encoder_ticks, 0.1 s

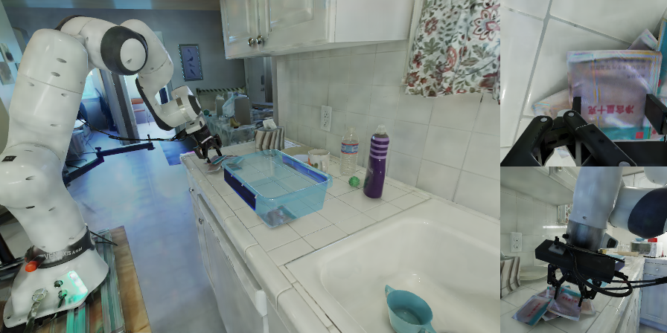R joints -2 28 37 -112 -49 136 144, 566 315 43, 28 -13 -95, 94 24 24, 65. Camera 156 -695 438, 47 79 -38, 84 -53 -7
2028,2368,2471,770,1486,3592,3688,65

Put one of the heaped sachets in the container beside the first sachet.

2016,2350,2482,766,1508,3584,3666,56
